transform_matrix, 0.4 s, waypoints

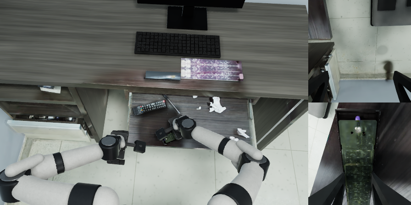R 448 -79 34, 3 -6 -100, 89 45 0, 36. L 303 171 156, 0 -1 -100, -100 3 0, 89. Camera -38 22 1282, 46 2 -89, 6 -100 1
right matrix: -0.449 0.893 0.027 0.448 0.891 0.450 -0.057 -0.079 -0.063 -0.001 -0.998 0.034; gripper: 0.036
left matrix: -0.030 -1.000 0.001 0.303 -0.999 0.030 -0.014 0.171 0.014 -0.002 -1.000 0.156; gripper: 0.089

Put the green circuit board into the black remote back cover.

right matrix: -0.448 0.893 0.027 0.445 0.892 0.449 -0.056 -0.073 -0.063 -0.001 -0.998 0.028; gripper: 0.025
left matrix: -0.030 -1.000 0.001 0.303 -0.999 0.030 -0.014 0.169 0.014 -0.002 -1.000 0.157
